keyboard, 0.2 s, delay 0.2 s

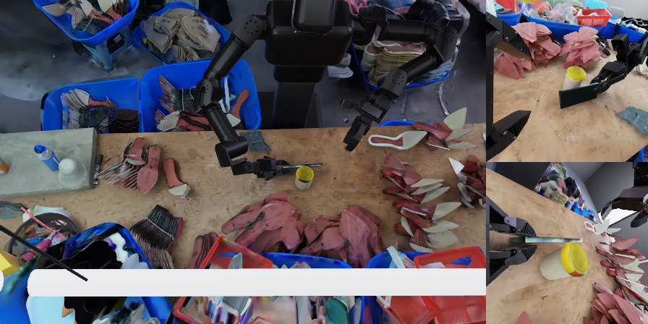R 193 1619 803, 82 50 27, 7 39 -92, 16. L 427 1503 829, -46 70 -55, 15 67 73, 94. Camera 1668, 0 89 46, 100 0 0

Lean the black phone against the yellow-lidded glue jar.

R> z22 L> x1
